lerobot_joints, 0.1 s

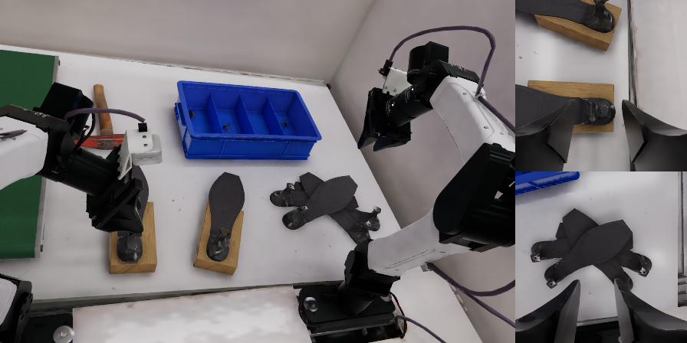R joints -18 72 69 -56 -5 -8, 269 -380 204, 48 -8 -87, -17 -99 -1, 35. L joints -22 63 38 -39 56 50, 147 107 134, -9 -86 -50, -99 1 16, 48. Camera -267 192 715, 61 -39 -69, -25 -92 30
{"right_j1.pos": -18.4, "right_j2.pos": 72.1, "right_j3.pos": 69.4, "right_j4.pos": -56.2, "right_j5.pos": -4.6, "right_j6.pos": -7.6, "right_grip.pos": 41, "left_j1.pos": -22.4, "left_j2.pos": 62.6, "left_j3.pos": 37.7, "left_j4.pos": -38.9, "left_j5.pos": 55.7, "left_j6.pos": 50.0, "left_grip.pos": 55}

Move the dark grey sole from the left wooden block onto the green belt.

{"right_j1.pos": -18.4, "right_j2.pos": 72.1, "right_j3.pos": 69.4, "right_j4.pos": -56.2, "right_j5.pos": -4.6, "right_j6.pos": -7.6, "right_grip.pos": 41, "left_j1.pos": -22.5, "left_j2.pos": 63.0, "left_j3.pos": 37.3, "left_j4.pos": -38.4, "left_j5.pos": 55.5, "left_j6.pos": 49.9, "left_grip.pos": 55}
